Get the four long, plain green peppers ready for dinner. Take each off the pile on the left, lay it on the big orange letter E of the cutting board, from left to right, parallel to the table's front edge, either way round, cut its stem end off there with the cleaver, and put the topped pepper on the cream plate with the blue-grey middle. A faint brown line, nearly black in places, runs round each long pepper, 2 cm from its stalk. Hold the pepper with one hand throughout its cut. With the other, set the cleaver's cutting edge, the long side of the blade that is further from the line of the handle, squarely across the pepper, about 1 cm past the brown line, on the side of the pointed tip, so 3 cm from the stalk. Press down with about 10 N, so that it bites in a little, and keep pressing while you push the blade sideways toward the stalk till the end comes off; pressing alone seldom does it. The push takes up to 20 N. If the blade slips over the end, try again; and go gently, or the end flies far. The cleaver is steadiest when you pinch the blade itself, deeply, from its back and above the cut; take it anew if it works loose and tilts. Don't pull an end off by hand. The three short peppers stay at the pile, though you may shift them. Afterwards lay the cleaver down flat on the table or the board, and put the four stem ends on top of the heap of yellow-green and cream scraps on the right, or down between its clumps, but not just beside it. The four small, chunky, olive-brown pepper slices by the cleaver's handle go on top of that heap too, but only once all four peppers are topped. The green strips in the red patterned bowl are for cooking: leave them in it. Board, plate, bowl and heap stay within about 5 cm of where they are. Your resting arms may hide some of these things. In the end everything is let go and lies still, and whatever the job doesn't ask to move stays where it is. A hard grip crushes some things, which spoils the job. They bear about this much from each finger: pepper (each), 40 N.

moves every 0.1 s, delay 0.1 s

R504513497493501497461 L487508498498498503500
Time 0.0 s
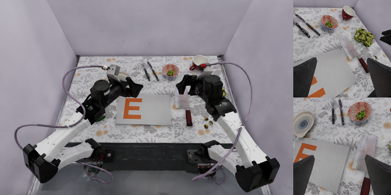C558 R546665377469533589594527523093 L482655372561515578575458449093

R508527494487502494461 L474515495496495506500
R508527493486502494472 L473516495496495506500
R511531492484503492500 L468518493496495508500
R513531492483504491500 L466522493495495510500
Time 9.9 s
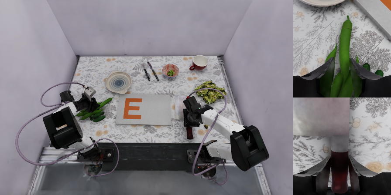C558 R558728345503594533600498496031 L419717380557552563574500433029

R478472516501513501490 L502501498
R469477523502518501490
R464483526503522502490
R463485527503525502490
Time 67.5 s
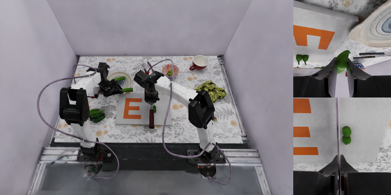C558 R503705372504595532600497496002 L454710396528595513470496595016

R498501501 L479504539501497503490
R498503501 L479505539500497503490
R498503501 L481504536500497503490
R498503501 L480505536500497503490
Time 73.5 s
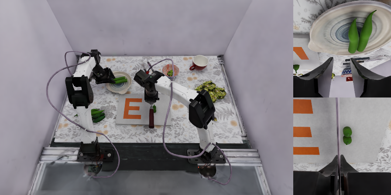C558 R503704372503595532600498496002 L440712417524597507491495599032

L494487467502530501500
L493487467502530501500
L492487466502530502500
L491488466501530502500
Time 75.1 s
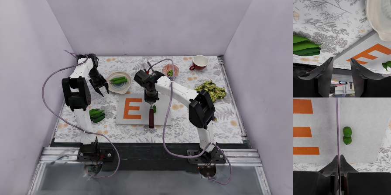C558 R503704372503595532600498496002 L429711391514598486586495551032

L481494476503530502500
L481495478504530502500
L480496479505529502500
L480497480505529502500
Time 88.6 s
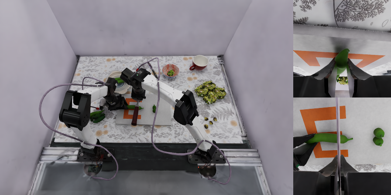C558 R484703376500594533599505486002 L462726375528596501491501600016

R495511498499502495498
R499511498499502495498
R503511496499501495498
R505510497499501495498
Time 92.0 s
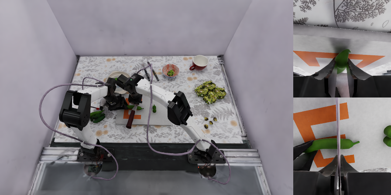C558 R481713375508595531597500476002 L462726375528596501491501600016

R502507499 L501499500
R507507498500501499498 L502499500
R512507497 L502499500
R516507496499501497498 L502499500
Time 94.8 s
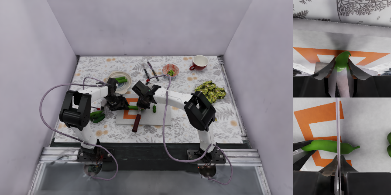C558 R486718373478588542591533477002 L465726374531595500492503600016

R520508497498499505498 L496501501
R518507498 L497501501
R508505498498498499498
R505505497498497499498 L502499499
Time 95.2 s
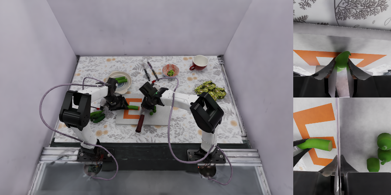C558 R490719372473587542589539476002 L463726374528596501491501600016

R505505497498497499498 L502499499
R505505497498498499498 L502499499
R499494498497498492498 L502499499
R493483499495499485498 L502499499
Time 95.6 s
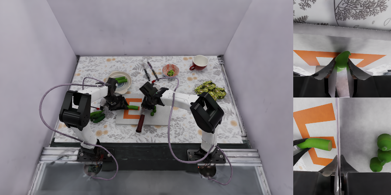C558 R490719372472587542589540477002 L463726374528596501491501600016

R491471500495499480498 L503499499
R487460503497500481498 L502499499
R499457496498500482498 L502499499
R514459491497500481498 L502499499
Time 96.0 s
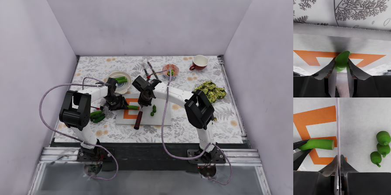C558 R488713374487592536594523476002 L463726374528596501491501600016

R519473491498501485498
R516485493498501489498
R507493496500501494498
R499493500
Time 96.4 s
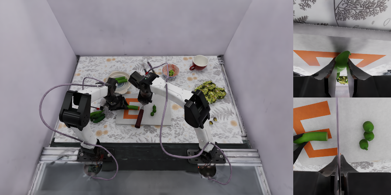C558 R493706371500595531597508475002 L463726374528596501491501600016

R494490504503500500498
R492489505504500502498
R492490505504500502498
R494494502503500501498
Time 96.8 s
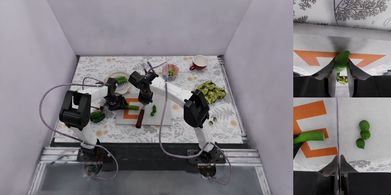C558 R494705372502595531597506475002 L463726374528596501491501600016

R495496501
R496498500
hold
hold
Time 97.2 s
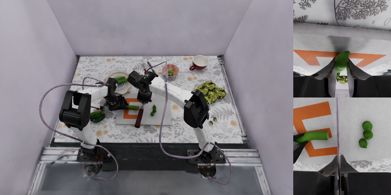C558 R492703372501594534597508476002 L463726374529596501491501600016

hold
hold
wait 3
R508501502499495497498 L498488500501499500490
R516501504499489494498 L495476500502497500490
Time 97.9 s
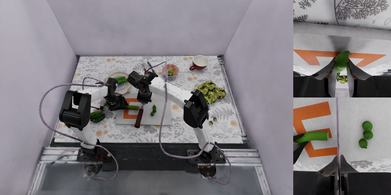C558 R492704372501594534597508476002 L463726374529596501491501600016

R524502506499483492498 L492465502502494501490
R529502506498479490498 L490459505503493501490
R526502506498484492498 L487461518502491501490
R519500503499489494498 L483466529502490502490
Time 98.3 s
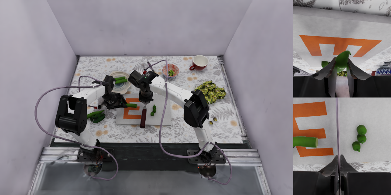C558 R496705373503594533599501489002 L462717374530595505489498599016

R512499499499493497498 L480478539501489502490
R509499497499496498498 L479491543500490503490
R508499497499497499498 L483503536498492503490
R508499497 L483506537498493503490
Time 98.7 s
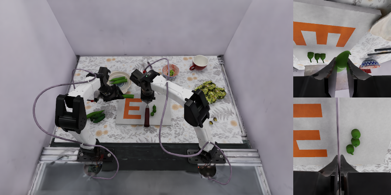C558 R498705374503594533600498494002 L457709385529595511480495598016

R507497498 L483503541500494503490
R504493500 L484500540501494502490
R501491501 L483502542502494503490
R500491501 L482503542501494503490
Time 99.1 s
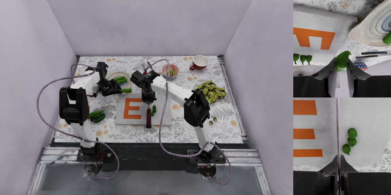C558 R500706373505595531600496496002 L453710396528595512475496597016

R499495500 L484503539501495503490
L483504540501495502490
R499503499 L482505538501495502490
R499504499 L484505534501496502490
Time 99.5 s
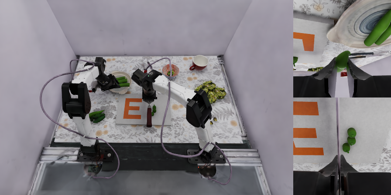C558 R500703373503594533600498496002 L449710407527595514471494595016

R499504500 L486506529500497502490
R499503500 L489506521
R499502501 L490506519
R499502501 L490508518
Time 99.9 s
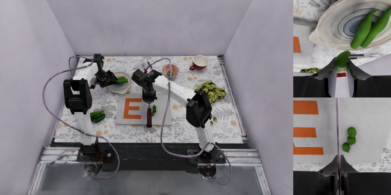C558 R500704373503595532600498496002 L446711415527595516468494594016

R499502501 L490509518
R499502501 L492514515
R499502501 L493518512
R499502501 L495520508
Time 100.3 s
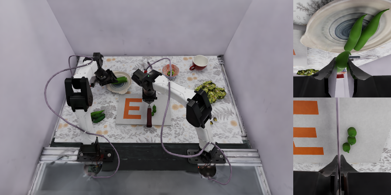C558 R500704373503595532600498496002 L444713418527595515467495594016

R499502500 L496520508
R499502500 L496520507
R499502500 L497519505
R500502500 L496520504
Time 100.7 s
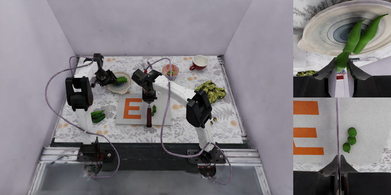C558 R500704373503595532600498496002 L444715419527595515468494594016

L497521504
L497522504
L497523503
L497520504
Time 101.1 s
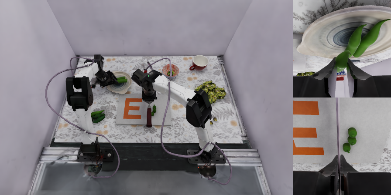C558 R500704373503595532600498496002 L444718419527595516468494594016

L497517503
L497515504
L496514503
L497514502
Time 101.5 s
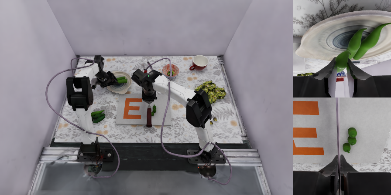C558 R500704373503595532600498496002 L444719420527595516468493594016

L497514502
L497513501
L497508501500500502517
L497503501501500502517
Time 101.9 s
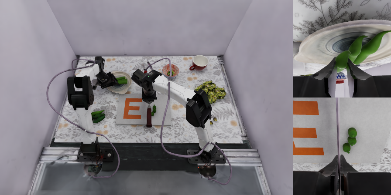C558 R500704373503595532600498496002 L444722420526595515468494594016

L498499501501500501515
L499498501
L499497500
L500497500
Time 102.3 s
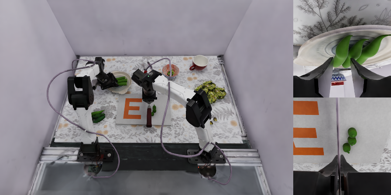C558 R500704373503595532600498496002 L443723420525596515468493594032

L500497500
L501497500
L500497500
L500498500
L501498500
L500497500
L500498500
L501498500
L500498500
L500498500
L501498500
L500498500
L500498501
L500498501
L500485499
L500472498
L500460496
L500451494
